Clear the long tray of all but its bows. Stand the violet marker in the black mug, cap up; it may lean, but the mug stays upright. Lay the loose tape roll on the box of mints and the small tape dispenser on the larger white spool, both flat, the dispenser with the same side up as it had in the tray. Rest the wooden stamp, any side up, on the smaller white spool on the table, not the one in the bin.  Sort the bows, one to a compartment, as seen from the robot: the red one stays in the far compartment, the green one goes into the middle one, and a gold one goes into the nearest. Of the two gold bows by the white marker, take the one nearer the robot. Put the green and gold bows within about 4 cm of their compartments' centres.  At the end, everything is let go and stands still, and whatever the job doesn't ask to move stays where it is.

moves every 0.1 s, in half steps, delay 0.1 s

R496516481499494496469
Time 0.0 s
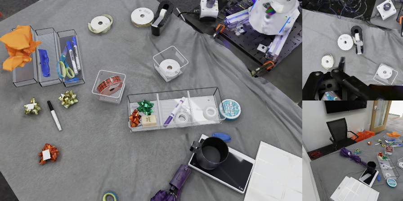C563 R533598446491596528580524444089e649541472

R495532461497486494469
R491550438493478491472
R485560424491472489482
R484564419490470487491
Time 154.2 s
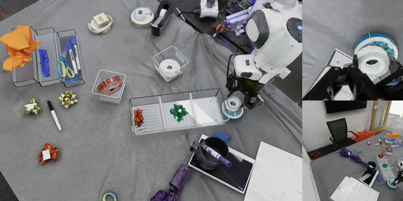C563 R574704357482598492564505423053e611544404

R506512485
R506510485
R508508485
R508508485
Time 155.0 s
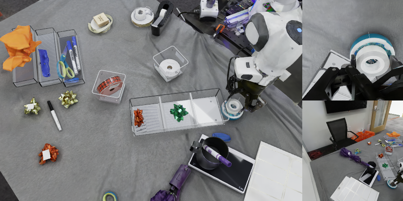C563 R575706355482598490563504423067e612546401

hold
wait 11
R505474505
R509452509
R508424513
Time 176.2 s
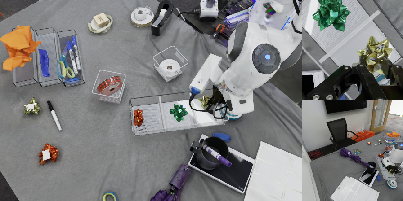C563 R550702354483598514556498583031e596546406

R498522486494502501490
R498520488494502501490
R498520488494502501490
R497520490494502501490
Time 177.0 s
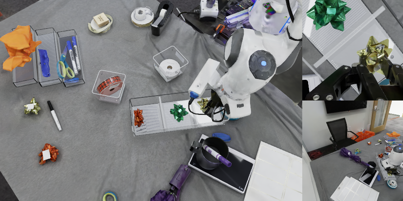C563 R550707354483598514556498583031e595549402

R498506488494502501490
R498504488494502501490
R498504488494502501540
R499504490494502501540
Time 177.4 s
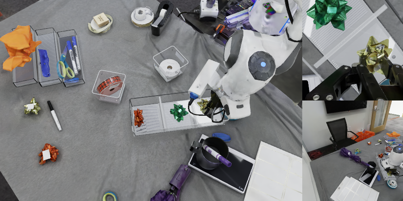C563 R550708354483598513556499583031e595550401

R499504494496502501540
R500502498498502500532
R500500500500500500524
R502498500500500500515
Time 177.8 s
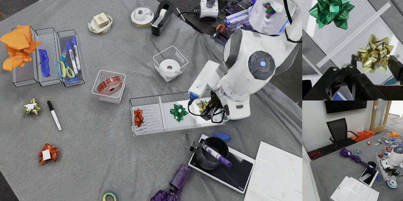C563 R550708353482598511557501582061e594550400

R502498500500500500506
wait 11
R500476502
R502454502
R503430504
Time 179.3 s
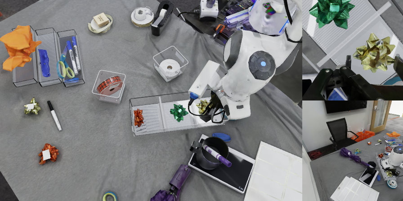C563 R550707352482598511557501582071e595549402

R507410509
R512400516
R518396520
R524386531
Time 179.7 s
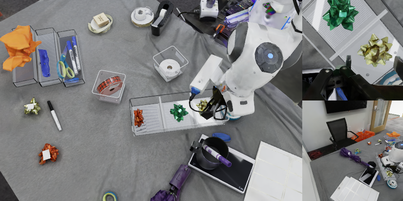C563 R549696351480597510558503582071e598544409

R531378542503498494500
R533382546503498494500
R535388547501498492500
R530422538501496492500
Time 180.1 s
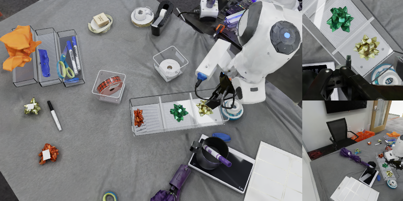C563 R550682354479597511558503581071e603538420

R524454531501496492500
R519480525503496492500
R516496518503498492500
R512500514503498492500
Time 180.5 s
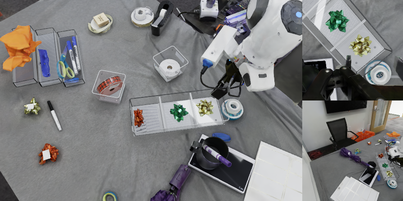C563 R552674356480597510558504582071e607534428

R511498511503498494500
R507496509503498494500
R503494506
R502494502
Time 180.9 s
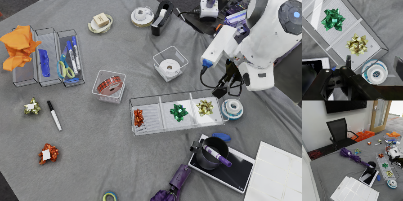C563 R554675358483598511557501582071e607534429

R500496500
hold
hold
hold
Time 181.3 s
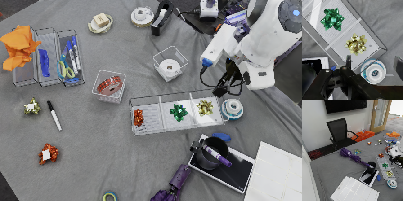C563 R554674358483598511557501582071e608534429

hold
hold
hold
hold
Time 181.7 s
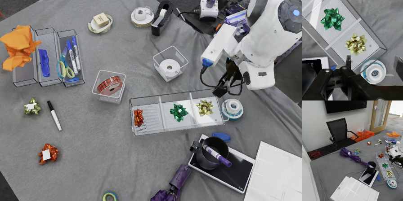C563 R554674358483598511557501582071e608534429

hold
hold
hold
hold
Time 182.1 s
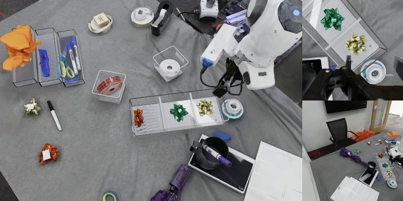C563 R554674358483598511557501582071e608534429

hold
hold
hold
hold
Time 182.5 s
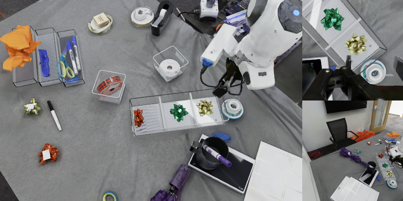C563 R554674358483598511557501582071e608534429

done
